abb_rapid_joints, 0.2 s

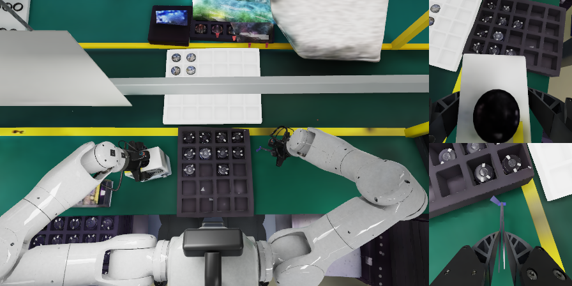R joints -138 48 93 -109 72 11 23, 357 -272 73, 8 23 -97, 95 -30 1, 9. L joints 94 26 -76 -127 -57 23 -41, 293 252 174, 9 -35 -93, -97 -25 0, 88. Camera 154 -1 1113, 23 0 -97, 0 -100 0
T_ROB_R: MoveAbsJ [-138.1,47.6,93.2,-108.5,71.9,10.8,23.0], vmax, fine, tool0;
T_ROB_R: g_MoveTo 9.4;
T_ROB_L: MoveAbsJ [93.8,26.2,-75.8,-126.6,-56.6,23.1,-41.2], vmax, fine, tool0;
T_ROB_L: g_MoveTo 88.0;

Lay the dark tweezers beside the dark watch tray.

T_ROB_R: MoveAbsJ [-136.4,47.1,92.5,-111.9,72.2,11.9,21.1], vmax, fine, tool0;
T_ROB_R: g_MoveTo 0.0;
T_ROB_L: g_MoveTo 46.4;
